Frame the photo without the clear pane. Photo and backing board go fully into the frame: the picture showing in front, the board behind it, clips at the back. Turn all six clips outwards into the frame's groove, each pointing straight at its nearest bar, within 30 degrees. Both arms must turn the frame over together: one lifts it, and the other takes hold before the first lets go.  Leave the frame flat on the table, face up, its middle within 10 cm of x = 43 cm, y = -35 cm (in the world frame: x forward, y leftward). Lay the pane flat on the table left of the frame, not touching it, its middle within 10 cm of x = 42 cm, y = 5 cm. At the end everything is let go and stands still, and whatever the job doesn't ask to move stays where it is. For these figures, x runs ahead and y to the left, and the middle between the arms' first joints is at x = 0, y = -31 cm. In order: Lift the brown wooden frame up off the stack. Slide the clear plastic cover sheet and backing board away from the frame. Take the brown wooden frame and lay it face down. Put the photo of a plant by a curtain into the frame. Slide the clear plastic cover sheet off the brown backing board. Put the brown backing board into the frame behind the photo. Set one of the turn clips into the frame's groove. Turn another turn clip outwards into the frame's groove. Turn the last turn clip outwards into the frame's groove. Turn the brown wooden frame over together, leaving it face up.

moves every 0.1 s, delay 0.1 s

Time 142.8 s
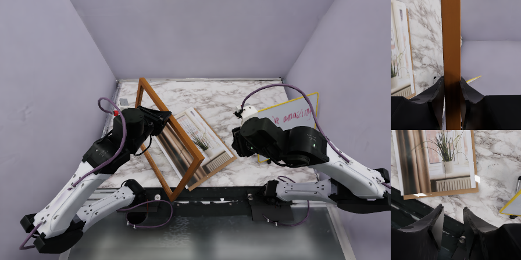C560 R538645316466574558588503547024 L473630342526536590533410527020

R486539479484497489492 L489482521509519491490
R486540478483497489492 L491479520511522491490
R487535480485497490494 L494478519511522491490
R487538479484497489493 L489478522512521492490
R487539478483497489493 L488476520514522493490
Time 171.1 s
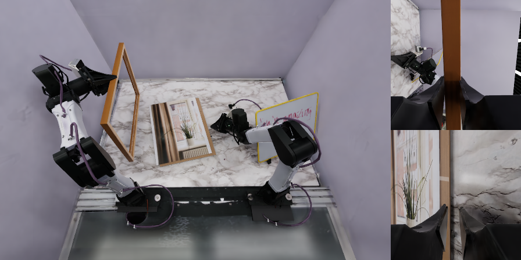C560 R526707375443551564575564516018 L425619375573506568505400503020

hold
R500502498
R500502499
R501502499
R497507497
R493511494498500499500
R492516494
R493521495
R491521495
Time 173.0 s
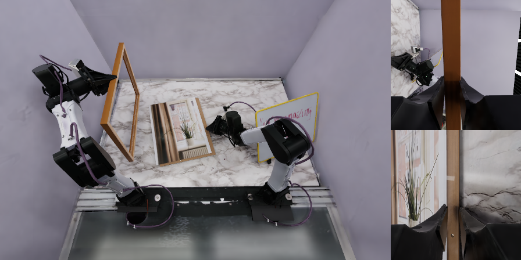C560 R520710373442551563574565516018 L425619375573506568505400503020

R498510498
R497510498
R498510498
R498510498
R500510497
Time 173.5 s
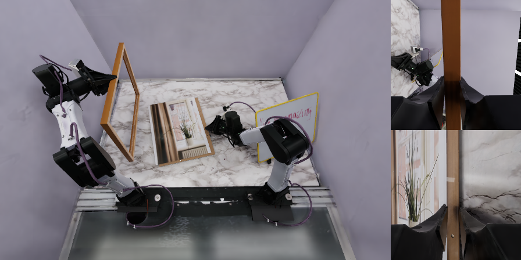C560 R519710373442550564574565516018 L425619375573506568505400503020

R502510496498500498500
R503510495497500498500
R503510495497500498500
R504510495497500498500
R504509495497500498500
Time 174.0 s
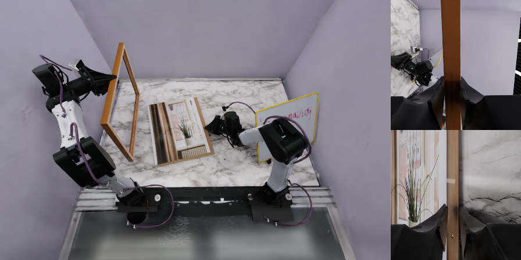C560 R518710374442549565574565517018 L425619375573506568505400503020

R504509495497500498500
R504509495497500498500
R504509495497500498481
R504509495497500498481
R503507495497500498489
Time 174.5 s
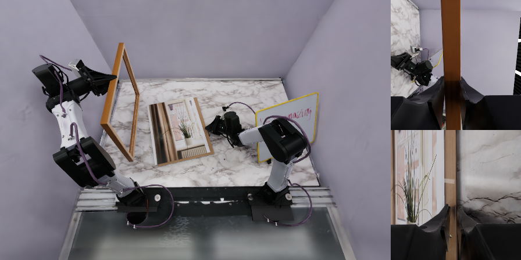C560 R519711374443550565575565516007 L425619375573506568505400503020

R502503495
R502503495
R501503495
R501503495
R501503495
R501503495
R501503495
R501503495
R501503495
R501503495
R501503495
R501503495
R501503495
R501504495
R501503495
R501503495
R506499498494495499514
R510494501491492499509
R514489504487489499517
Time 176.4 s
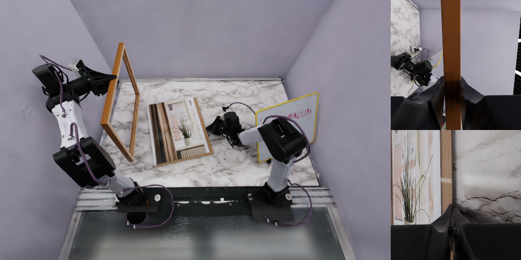C560 R519712373442553562575565515012 L425619375573506568505400503020

R515483505486486499507
R512483504491489499507
R508484502496492499500
R501484500501494501500
R499484502504496501500
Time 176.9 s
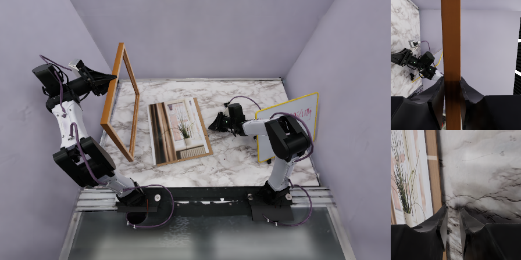C560 R523712374439563548575565510018 L425619375573506568505400503020

R498483502504496502500
R498483503504497502500
R498484504504497502500
R498484506505499502500
R498484509505500502500
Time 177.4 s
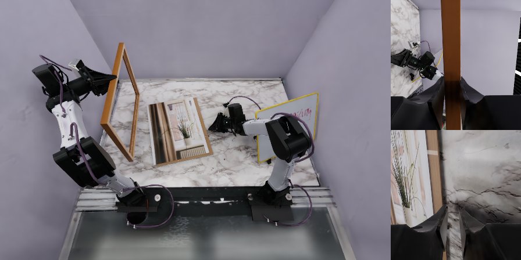C560 R524712372438564545575565512018 L425619375573506568505400503020

R498484510506501503500
R497485511506501503500
R497486511506501503500
R496489510505500503500
R497491508504500502500
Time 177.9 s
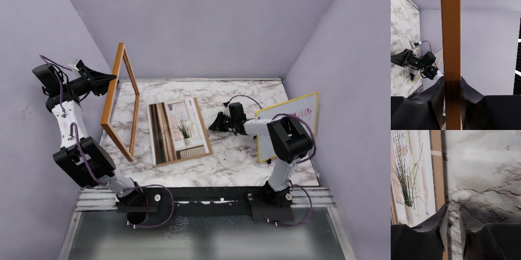C560 R524709373437562547575565513018 L425619375573506568505400503020

R498495505503500502500
R499498502
hold
R500502498
R501503497
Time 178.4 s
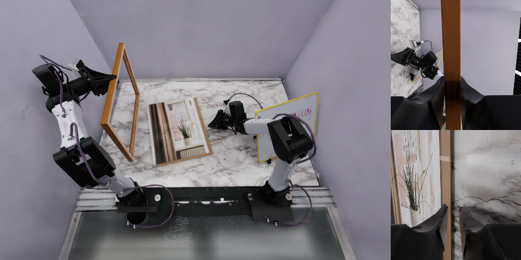C560 R523707375436559549573566516018 L425619375573506568505400503020

R501503497
R501503497
R501503497
R501503497
R501503497
R501503497
R497508496
R493512495498501499500
R492516494
R492521495
R491522494497501499500
R489523494497501498500
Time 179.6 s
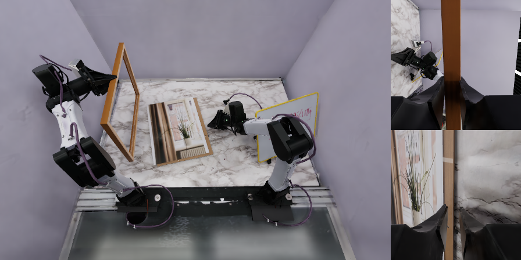C560 R522707375435558550572567517018 L425619375573506568505400503020

R492522494496502498500
R492520494497502498500
R492519495497502498500
R493520495497502497500
R492521494496502497500
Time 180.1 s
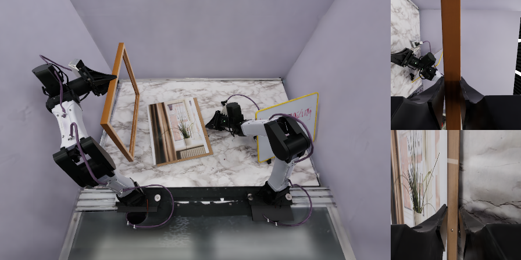C560 R519708375435557550572567517018 L425619375573506568505400503020

R491520494496502497500
R492519495496502497500
R494518497497502497500
R497517498497502497500
R498517499497502498500
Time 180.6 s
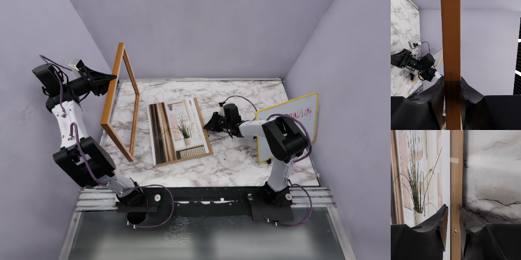C560 R516709373435558549572567516018 L425619375573506568505400503020

R498516499497501498500
R498516499497501498500
R498514499498501498500
R498509499
R499505499
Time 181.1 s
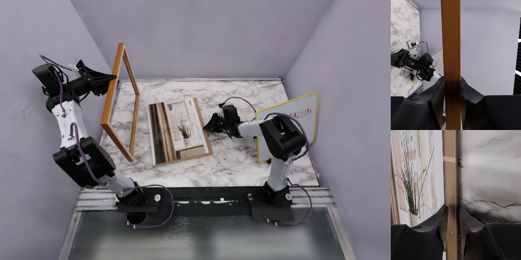C560 R516711373436559549573567515018 L425619375573506568505400503020

R500505498
R500505498
R501505498
R501505498
R501505498
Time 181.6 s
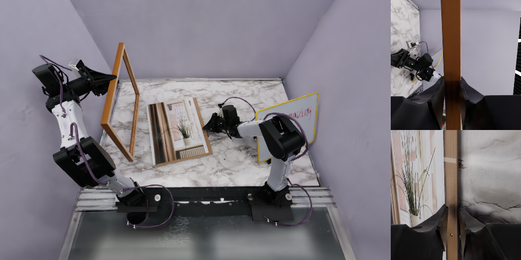C560 R515711374436558550573567515018 L425619375573506568505400503020

R501505497
R502505497
R502505497
R502504497
R502504497498500498482
R502504497498500499482
R501503497499499499489
R500501497499499500493
R500501497499499500493
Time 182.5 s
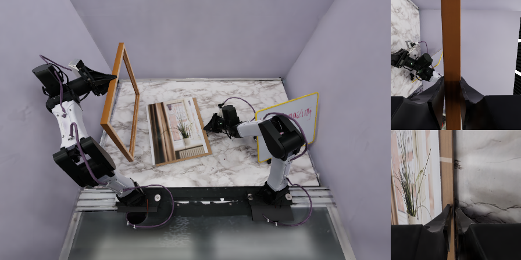C560 R516712374437559550573566514008 L425619375573506568505400503020

R500501497499499499493
R501501497
R501501498
R501501498
R501501498
R501501498
R501501498
R501501498
R501501498
